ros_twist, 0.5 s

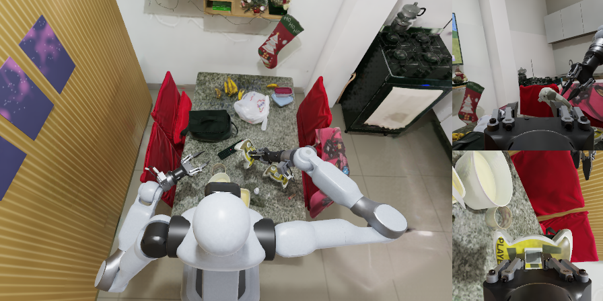R 437 -134 254, 39 71 -58, 41 43 80, 25. L 391 85 306, 60 -80 2, -79 -60 -13, 54. Camera -154 -4 1306, 50 -1 -86, 2 -100 2

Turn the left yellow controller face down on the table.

right_twist: {linear: {x: -0.040, y: 0.012, z: 0.084}, angular: {x: 0.43, y: -0.47, z: 0.38}}
right_gripper: {position: 0.000}
left_twist: {linear: {x: -0.014, y: -0.057, z: 0.031}, angular: {x: -0.03, y: -0.18, z: -0.47}}
left_gripper: {position: 0.042}
